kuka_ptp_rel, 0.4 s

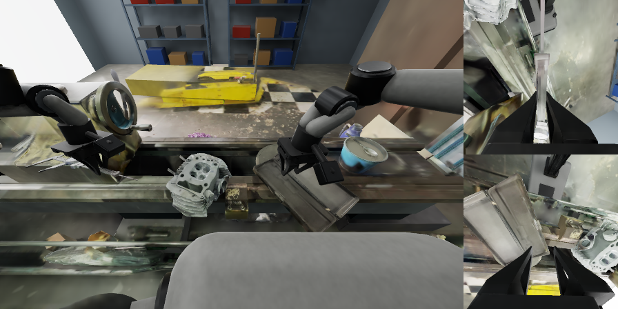R joints -70 66 -65 -126 -18 -53 -73, 329 -99 181, -7 9 -99, -23 97 10, 38. L joints -104 76 -108 -83 9 -27 -81, 328 416 188, -24 2 -97, -91 34 24, 15. Torso joints 704. Base. Camera 64 59 518, 70 0 -72, 0 -100 0

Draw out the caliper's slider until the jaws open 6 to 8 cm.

R: PTP_REL {A1 0.34, A2 -0.47, A3 0.96, A4 -0.88, A5 -3.10, A6 -4.17, A7 0.62}
R: GRIP(38.4)
L: PTP_REL {A1 4.52, A2 -0.43, A3 3.60, A4 9.52, A5 0.39, A6 -3.11, A7 3.46}
L: GRIP(0.0)
